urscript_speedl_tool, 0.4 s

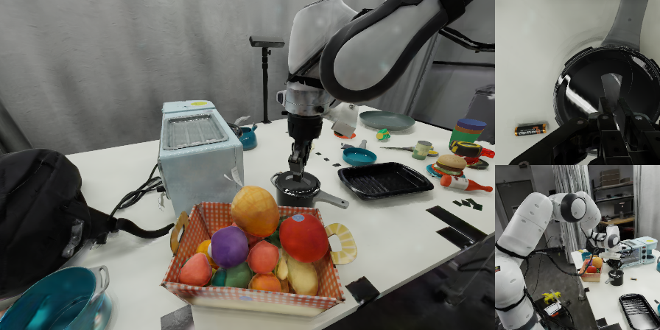R 121 298 423, 1 100 0, -46 0 -89, 11. Camera 403, -2 53 85, 100 3 0

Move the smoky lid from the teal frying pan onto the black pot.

speedl(in_tool([0.003, 0.000, -0.010, -0.01, -0.01, -0.01]), a=5)
rq_move(106)
